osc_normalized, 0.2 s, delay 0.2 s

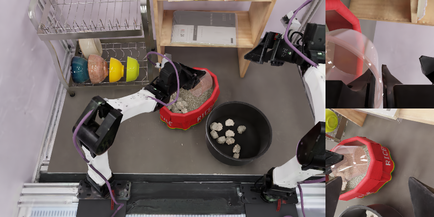R 421 -245 275, 66 61 -43, 36 -77 -53, 85. L 410 -66 188, 74 -60 -31, 17 -28 95, 6. Camera -160 36 950, 48 5 -88, 3 -100 -4

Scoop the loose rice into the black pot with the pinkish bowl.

[0.000, 0.000, 0.000, 0.000, 0.000, 0.000, -1.00, -0.085, 0.196, -0.044, 0.038, 0.010, 0.211, 1.00]
